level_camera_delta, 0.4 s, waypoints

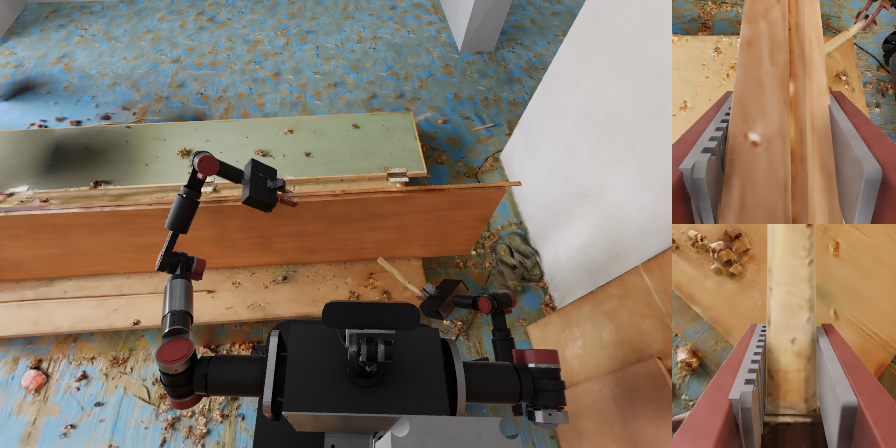R 301 1257 530, -42 80 43, 70 -2 72, 16. L -134 940 713, 76 64 5, 7 -1 -100, 27. Camera 1347, 0 83 55, 100 0 0

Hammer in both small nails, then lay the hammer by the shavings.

R499559522493495495484 L500500500500500500473
